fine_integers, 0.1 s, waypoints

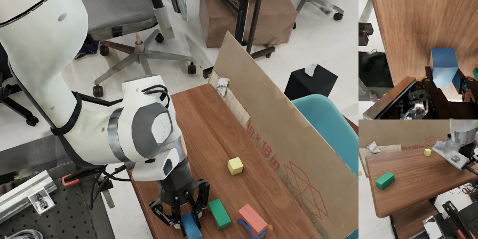R 496 -82 26, 6 -57 -82, 100 9 1, 29. Camera 373 -326 727, 24 59 -77, 93 -38 0
49598,-8172,2573,17721,19402,-5579,2897

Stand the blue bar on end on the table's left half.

50139,-6789,6944,18412,20316,-4651,4
